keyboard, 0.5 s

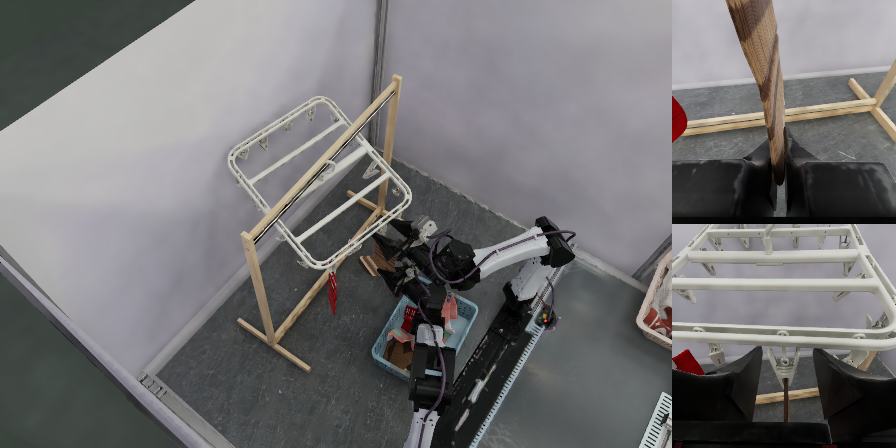R 119 1157 773, -70 -23 68, 70 -3 71, 54. L 129 1374 776, -72 -7 69, 69 2 72, 4. Camera 1563, 0 83 56, 100 0 0

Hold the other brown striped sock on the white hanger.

R> a1 f1 w2 L> x4
